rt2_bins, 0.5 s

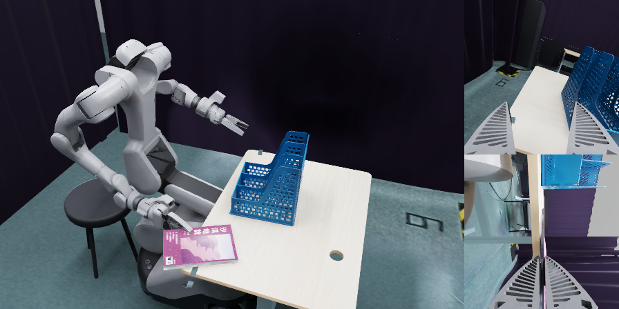R 311 -272 5, 97 -26 -4, 4 -1 100, 7. L 355 266 163, 92 1 -40, 13 -95 29, 119. Camera 830 -1240 1102, -27 78 -56, 94 33 0

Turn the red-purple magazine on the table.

0 122 116 128 128 128 198 255 128 128 128 128 128 128 2
